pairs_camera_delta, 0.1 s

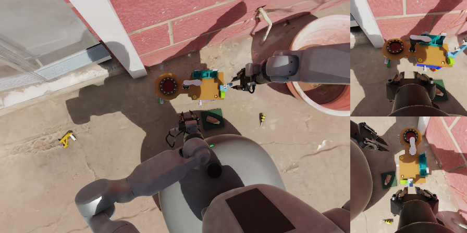R 255 -143 943, -27 4 96, 2 -100 5, 25. L 52 -22 995, -8 -49 87, 99 -17 0, 31. Camera 1142, 0 -5 -100

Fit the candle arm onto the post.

R: position x=+1 y=+2 z=-5 rotation rx=-0.2 ry=+0.1 rz=+0.1 grip=+1 | L: position x=-26 y=+11 z=+5 rotation rx=+0.3 ry=+0.1 rz=-1.5 grip=+1
